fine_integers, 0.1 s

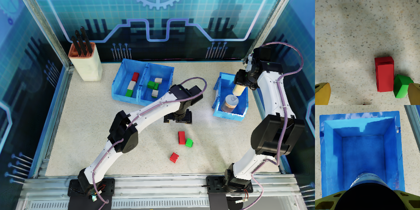R 423 -399 210, 46 -13 -88, -28 -96 0, 43. L 272 -85 106, 6 -4 -100, -10 -99 3, 73. Camera -118 22 918, 51 -2 -86, -2 -100 1
42331,-39854,21001,29507,-4216,7587,4307,27155,-8520,10558,31012,-1500,924,7281

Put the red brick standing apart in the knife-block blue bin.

45972,-40125,21099,29357,-3889,8260,0,24910,-9991,10039,31392,-326,42,7368
